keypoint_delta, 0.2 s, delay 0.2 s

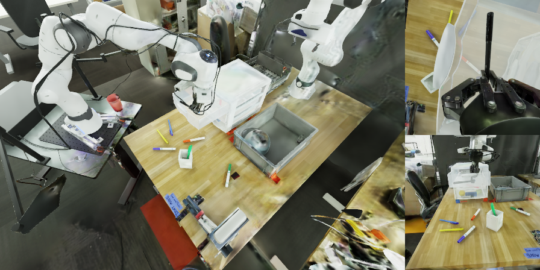R -33 690 663, -16 98 14, 62 -1 79, 10. Camera 924, 0 81 59, 100 0 0

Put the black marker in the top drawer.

R500500500486500483514500517
